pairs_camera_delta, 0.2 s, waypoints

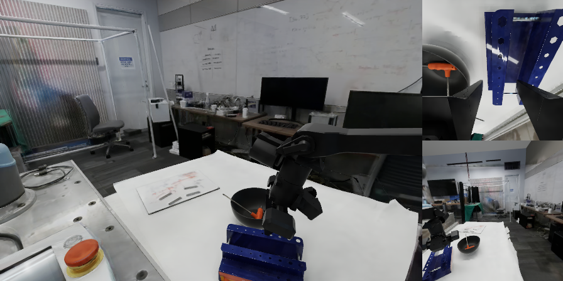R 144 209 516, -23 88 41, -31 34 -89, 49. Camera 490, -2 -94 -34

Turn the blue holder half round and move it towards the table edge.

position x=-2 y=+9 z=+3 rotation rx=-0.3 ry=-0.1 rz=+0.2 grip=-1
